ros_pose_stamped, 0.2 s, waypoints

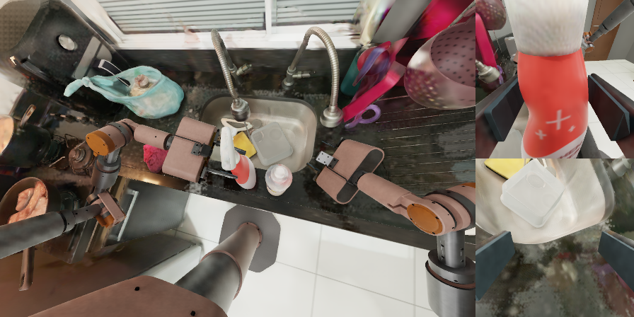R 477 -260 206, 50 41 -77, 86 -35 37, 78. L 372 -50 371, -10 -98 -18, -99 10 0, 55. Camera 303 -149 752, 21 25 -95, 22 -96 -20
right_pose: {position: {x: 0.4772, y: -0.2603, z: 0.2059}, orientation: {x: -0.749, y: -0.568, z: -0.342, w: 0.014}}
right_gripper: {position: 0.0778}
left_pose: {position: {x: 0.3715, y: -0.0504, z: 0.3710}, orientation: {x: 0.516, y: -0.570, z: 0.427, w: 0.476}}
left_gripper: {position: 0.0550}

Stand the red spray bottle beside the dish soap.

right_pose: {position: {x: 0.4771, y: -0.2605, z: 0.2057}, orientation: {x: -0.748, y: -0.568, z: -0.342, w: 0.014}}
right_gripper: {position: 0.0780}
left_pose: {position: {x: 0.3709, y: -0.0504, z: 0.3596}, orientation: {x: 0.517, y: -0.569, z: 0.426, w: 0.477}}
left_gripper: {position: 0.0321}
